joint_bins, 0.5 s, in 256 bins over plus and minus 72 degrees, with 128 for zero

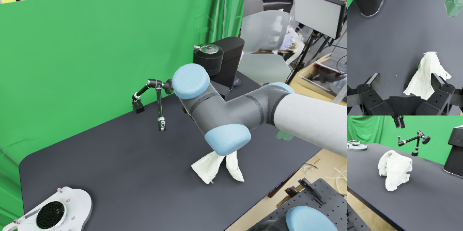R joints -180 -107 130 -125 -115 62, 381 32 251, 19 -42 -89, -90 -43 1, 85. Camera 57 334 748, 60 -32 -73, -47 -88 0

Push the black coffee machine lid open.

128 166 102 112 96 137 255
